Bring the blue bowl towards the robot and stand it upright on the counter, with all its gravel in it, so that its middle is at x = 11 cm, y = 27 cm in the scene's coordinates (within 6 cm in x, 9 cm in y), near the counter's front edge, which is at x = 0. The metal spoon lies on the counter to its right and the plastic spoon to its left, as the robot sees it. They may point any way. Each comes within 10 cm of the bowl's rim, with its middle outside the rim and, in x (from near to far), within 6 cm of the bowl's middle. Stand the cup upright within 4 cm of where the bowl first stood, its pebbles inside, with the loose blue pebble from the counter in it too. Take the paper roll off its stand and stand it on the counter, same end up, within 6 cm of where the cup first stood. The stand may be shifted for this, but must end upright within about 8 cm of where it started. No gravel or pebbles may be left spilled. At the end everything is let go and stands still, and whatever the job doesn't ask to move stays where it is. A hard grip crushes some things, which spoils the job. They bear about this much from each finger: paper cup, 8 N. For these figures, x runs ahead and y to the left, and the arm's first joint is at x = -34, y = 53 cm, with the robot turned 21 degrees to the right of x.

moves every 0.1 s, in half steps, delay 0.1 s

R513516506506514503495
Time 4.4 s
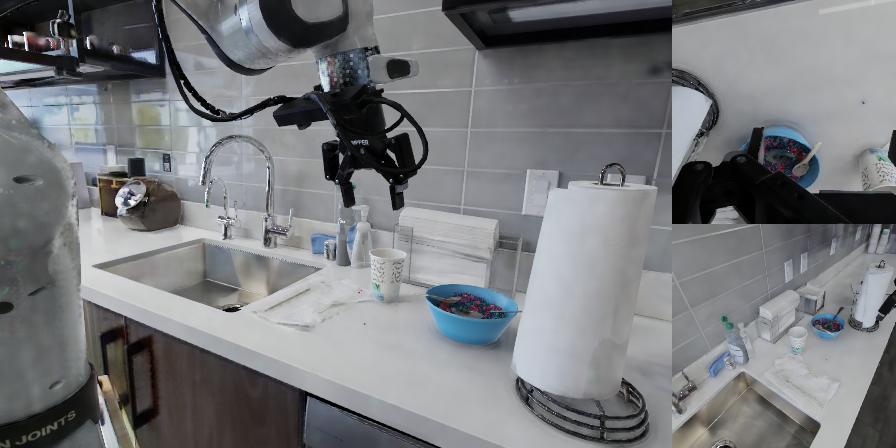C513 R515531392522597510429509570088e408436319

R529530511511528505495
R543544515517538510491
R551554514519544512495
R557556515521548512492
R558554517521548512500
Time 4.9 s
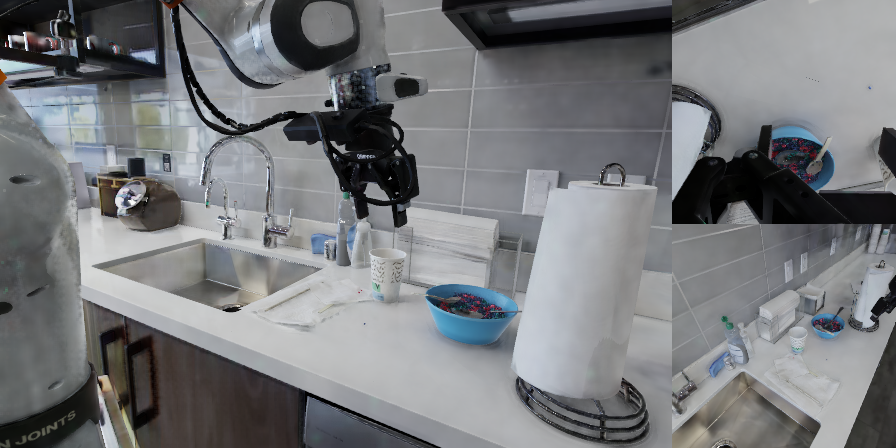C513 R520538395521597515444499583077e414435323

R560550519521548512492
R562548519519548512495
R562548519519550512491
R562548519519550512495
R562550519521550512492
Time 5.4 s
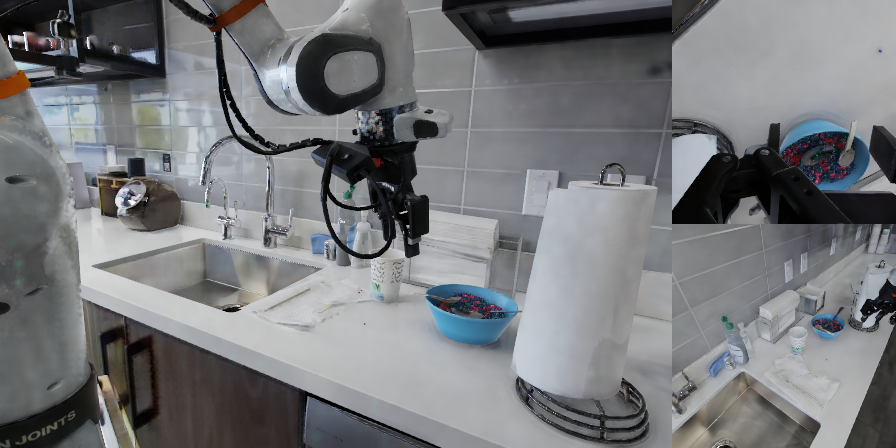C513 R529547398519596521472485595063e426433331

R564550520521548512495
R564550520521548512490
R562550521519548512495
R562550523519548512491
R560550525521548512500
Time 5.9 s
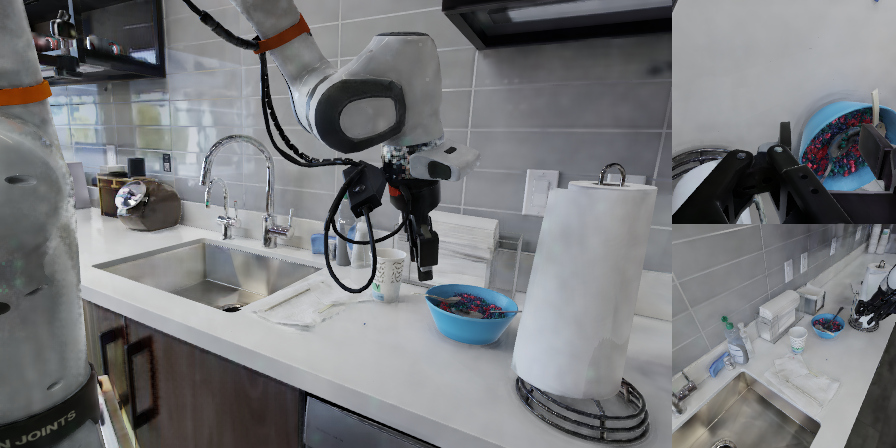C513 R538557401520594527502472596052e438434339

R561552525521548512491
R561552525521548512495
R548536520513534508500
R546534519511532507490
R542530519513530508490
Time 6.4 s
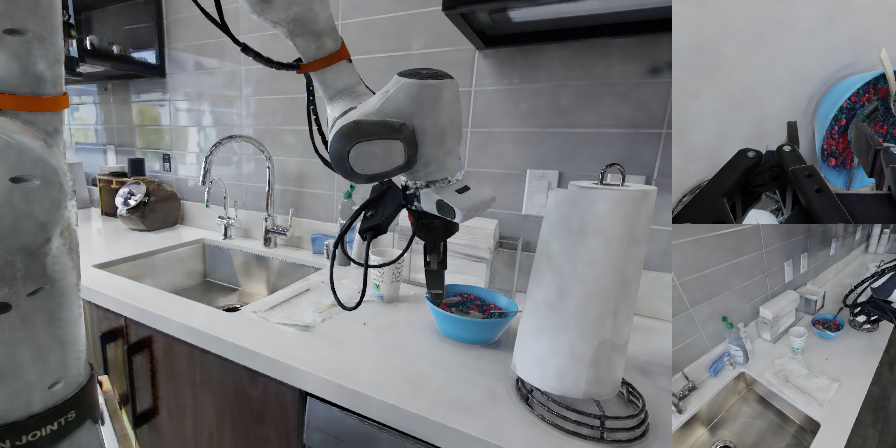C513 R545565403521592532526463589042e447437347

R540526519513530508493
R530520516509522505500
R528518515508518503500
R524516515508518503500
R522514515508518503500
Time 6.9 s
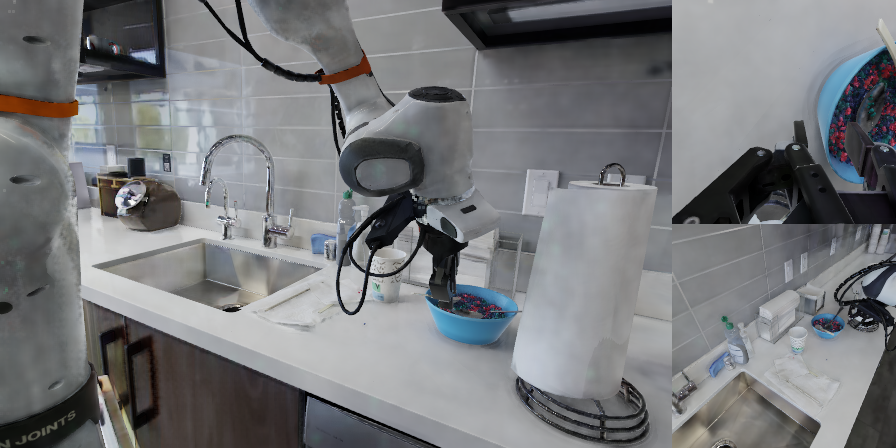C513 R551570405523591534541459582034e453440351

R522514515508516503500
R523514513508516503500
R523514513508516503500
R523512511508514503500
R519508508506512503500
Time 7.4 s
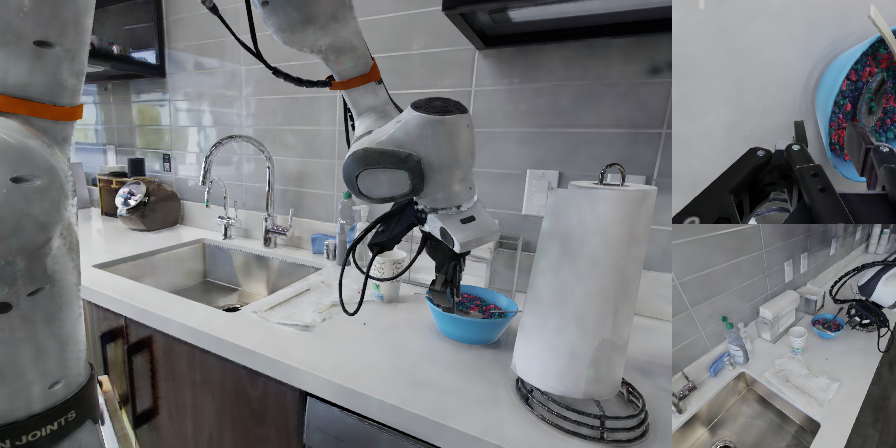C513 R553572407524590535548457577034e456441353

R515504506504508500500
R514500504504506500500
R510498503
R510498503
R508498503
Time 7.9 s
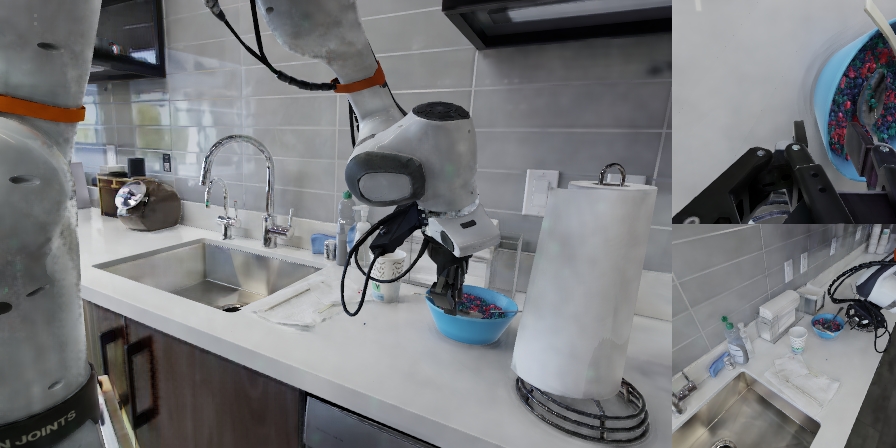C513 R554573407524590536550457575034e457442354

R508500503
R506500501
hold
hold
hold
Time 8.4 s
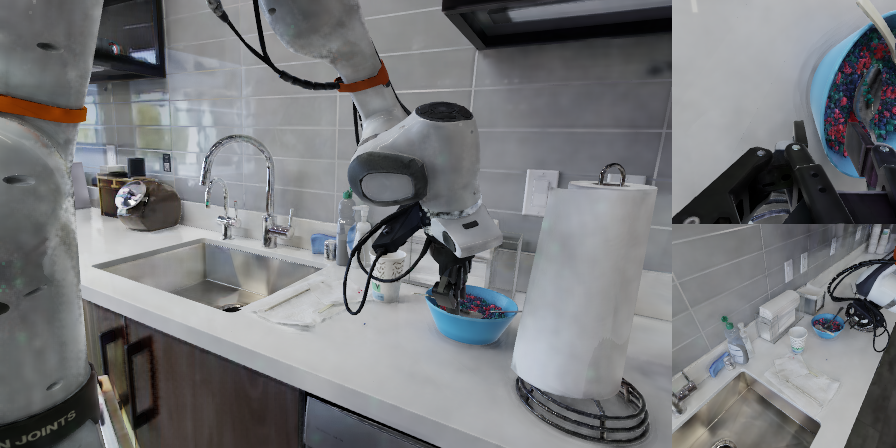C513 R555573407525590536551456574034e458443354

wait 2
R507516511
R514534522
R519550526
R523562527
R522558521
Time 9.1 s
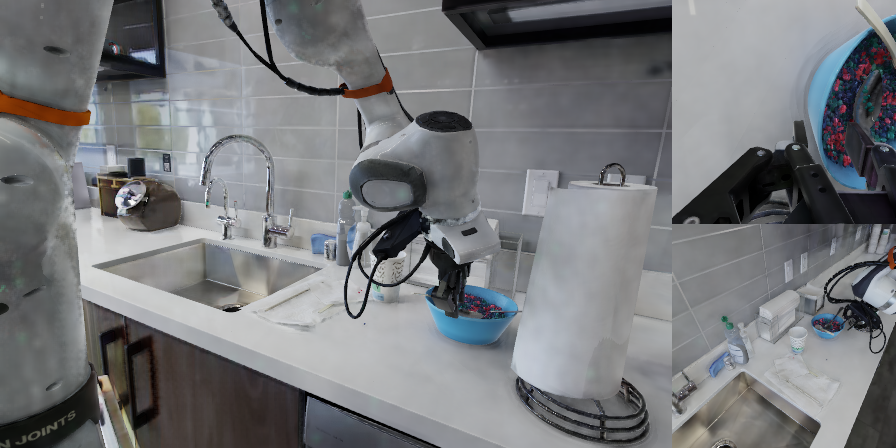C513 R556576410524590537552456573034e461445356

R520548516
R517528510498498498466
R513512506500498498466
R510502501500498498469
R506496499500498498479
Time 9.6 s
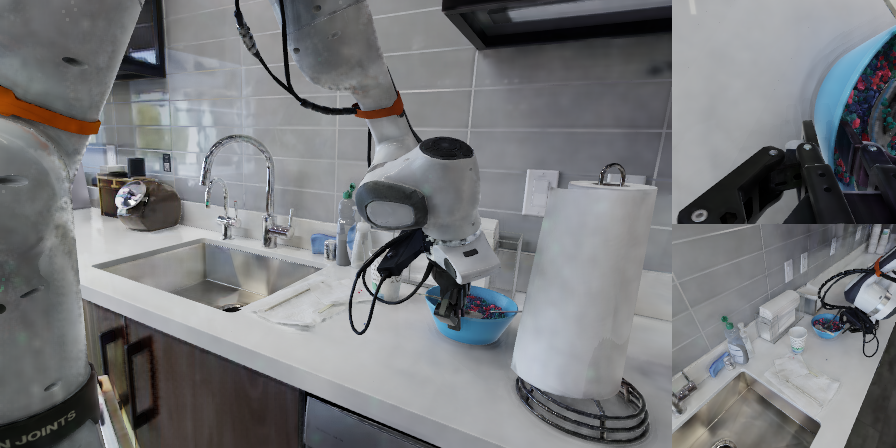C513 R558584413524590536552456574013e467449360

R502496498500498498488
hold
hold
hold
hold
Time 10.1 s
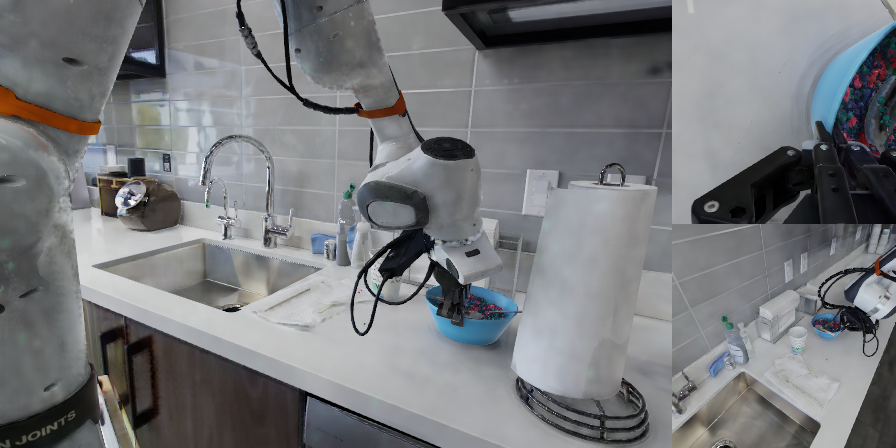C513 R558584413524590537551456574004e467449360

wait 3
R500486498
R500474498502502498497
R500462498504502496497
R500452500507502495497
R500440500507500495497
R500428502509500493497
R499432506507500495497
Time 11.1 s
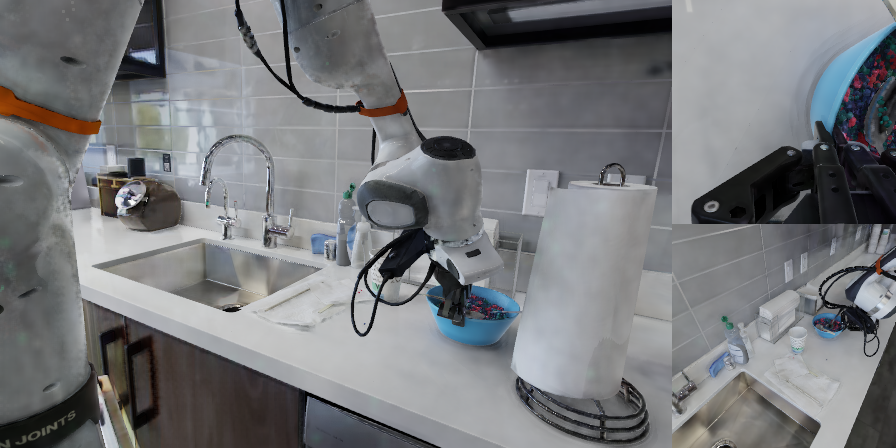C513 R559583412525589537551455573004e467449359

R497438508507500495497
R495448507506500497497
R495456507506500497497
R495460507
R497460508
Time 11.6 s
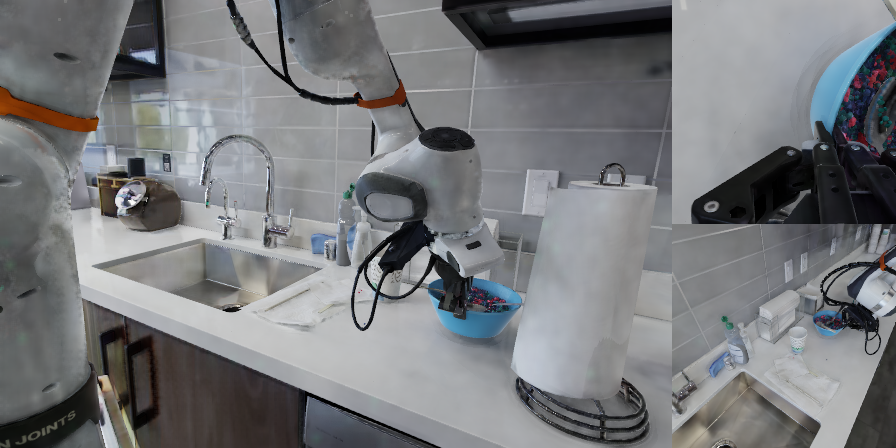C513 R559579412527588538550453573004e464447358

R497462508
R497472506
R496484504
R496498502
R498506500
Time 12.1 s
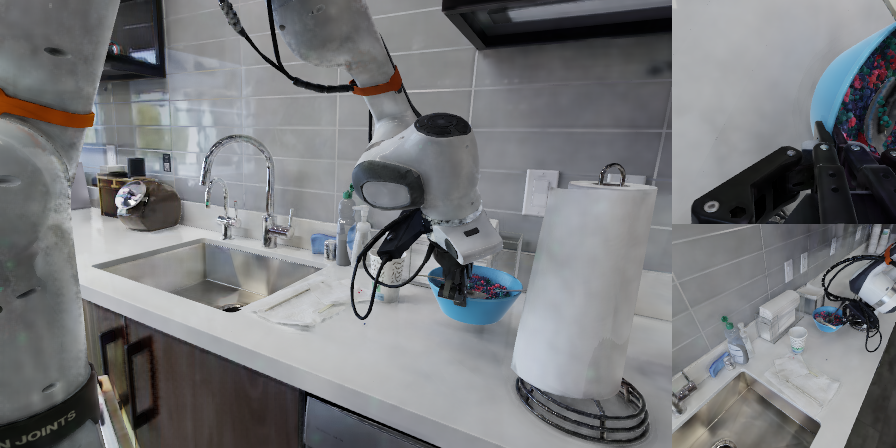C513 R558574413528587540549451572004e462445356

R500510500
R504508502
R506506503
R506504503
R506504503
R487504494498492500497
R465504486498486500497
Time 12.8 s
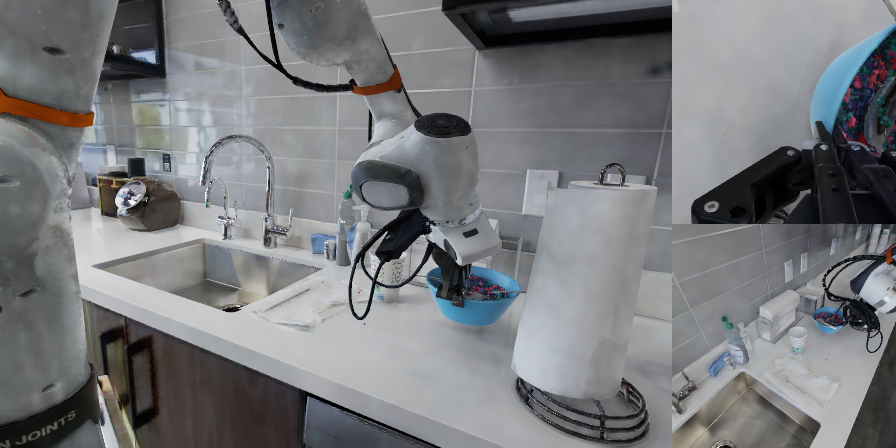C513 R558574413527587541549451572004e461444356

R441504471500478502497
R420500457500474502497
R428490459500478500497
R425482451500476500497
R422480445500474498497
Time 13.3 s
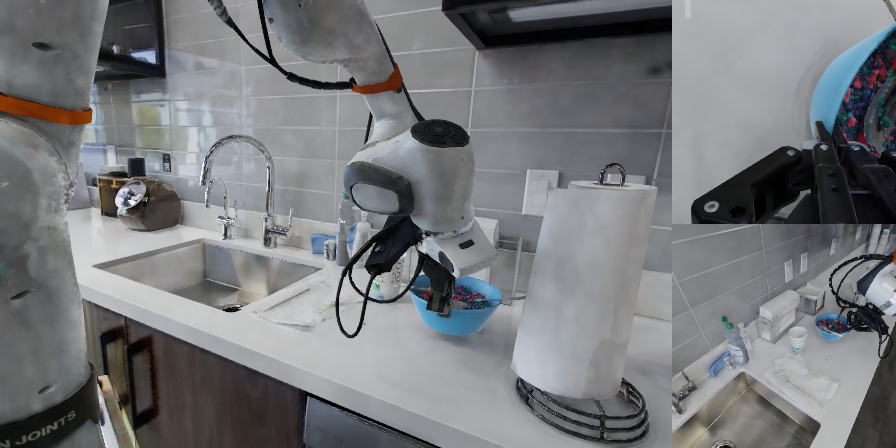C513 R548577407521588543539452579004e459442352

R428480447502476500497
R427482437502476500497
R428482429502474500497
R435484434500476500497
R438484426500476500497
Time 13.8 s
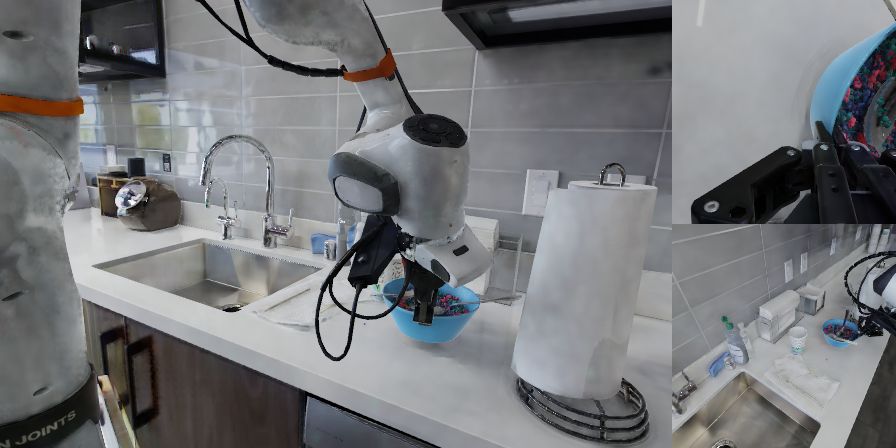C513 R537577397513588546525452584004e452439347

R439484418500474500497
R446486427500478500497
R450488426500482500497
R454490432500484502497
R457490441500486502497
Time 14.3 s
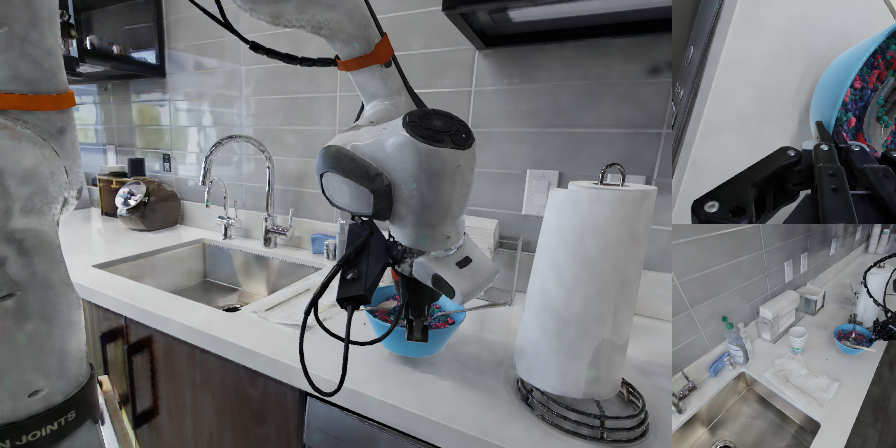C513 R530577384508588547514452587004e447436342

R467490458502490502497
R473500473502494502497
R480508482
R481516488
R485518488
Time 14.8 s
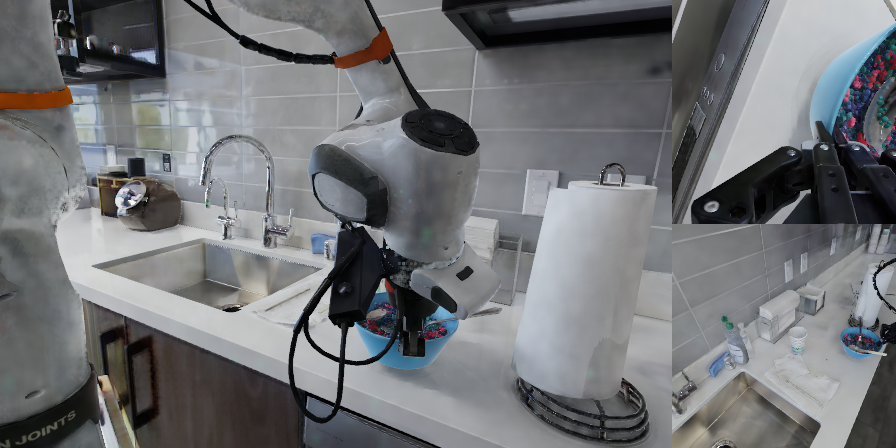C513 R527578379506588547509453588004e446436340

R491516491
R495518491
R497520492500502502497
R499522492
R501522492
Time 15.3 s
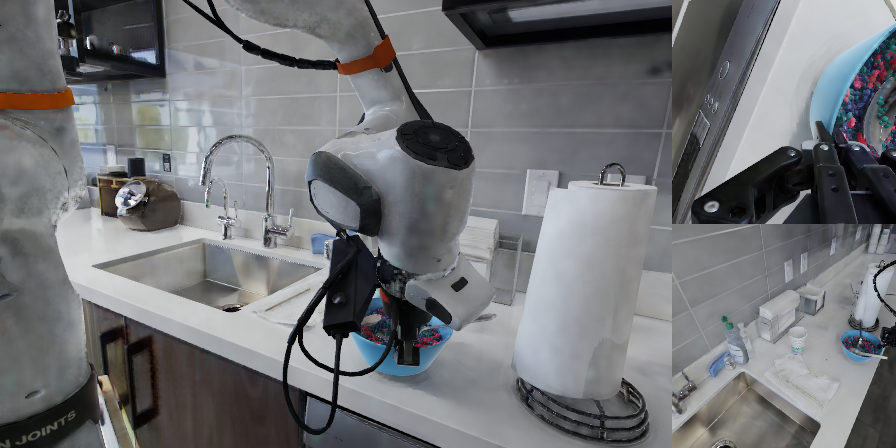C513 R525581379505588548509452587004e447436340

R503516492498502502525
R507512493498502502525
R507508495498502500522
R503510492498502502513
R493516489496502504505
